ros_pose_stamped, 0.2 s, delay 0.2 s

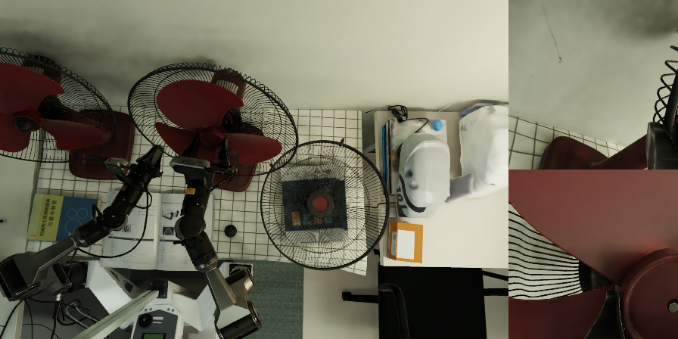R 399 -234 435, 97 -16 -20, -15 -98 10, 64. L 399 -62 317, 90 -38 -22, -17 -77 62, 8. Camera 210 -347 1213, 15 0 -99, 2 -100 0
right_pose: {position: {x: 0.3994, y: -0.2344, z: 0.4355}, orientation: {x: 0.773, y: -0.025, z: 0.628, w: 0.084}}
right_gripper: {position: 0.0636}
left_pose: {position: {x: 0.3986, y: -0.0617, z: 0.3167}, orientation: {x: 0.774, y: 0.111, z: 0.532, w: 0.324}}
left_gripper: {position: 0.0081}

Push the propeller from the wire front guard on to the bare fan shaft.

right_pose: {position: {x: 0.4088, y: -0.2357, z: 0.4314}, orientation: {x: 0.776, y: -0.027, z: 0.625, w: 0.085}}
right_gripper: {position: 0.0228}
left_pose: {position: {x: 0.3986, y: -0.0617, z: 0.3167}, orientation: {x: 0.775, y: 0.111, z: 0.531, w: 0.323}}
left_gripper: {position: 0.0000}
